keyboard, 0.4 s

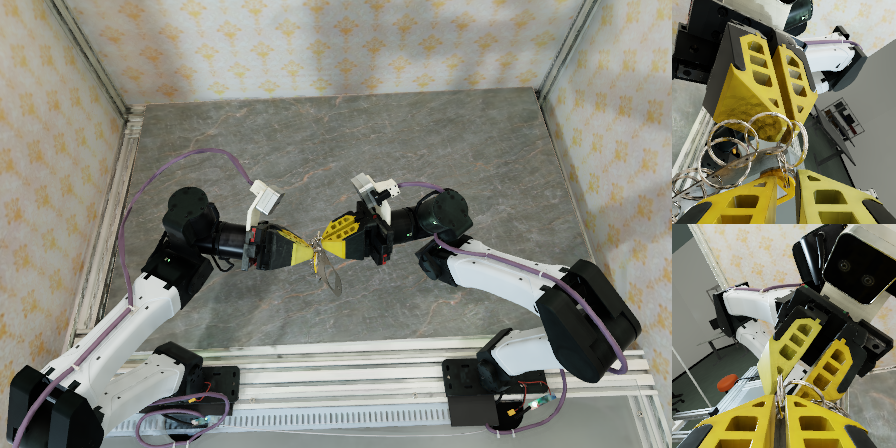R -24 654 326, -94 -17 -30, -35 41 84, 3. L -59 662 312, 99 2 -16, -8 -80 -59, 8. Camera 975, -2 88 48, 100 2 0

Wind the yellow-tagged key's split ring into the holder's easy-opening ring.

R> a1 f4 s1 k1 q2 l2 x3 L> f1 w1 q1 x1
